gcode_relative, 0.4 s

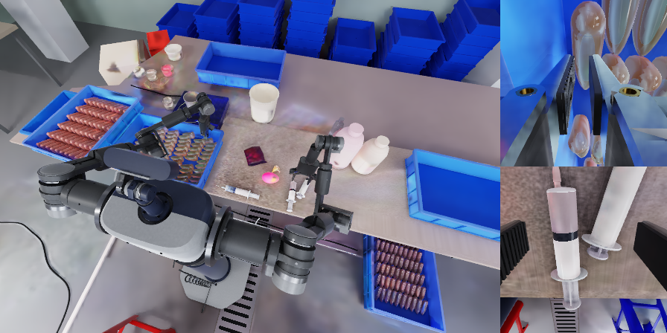R 454 -412 91, -3 2 -100, -1 -100 -2, 74. L 631 198 62, 6 13 -99, -100 4 -5, 11. Camera -135 -289 1122, 50 13 -85, 26 -96 1

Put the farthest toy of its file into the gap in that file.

T2 G91 G1 X-2.3 Y-8.5 Z2.7 A-0.2 B0.1 C0.0 S11.6
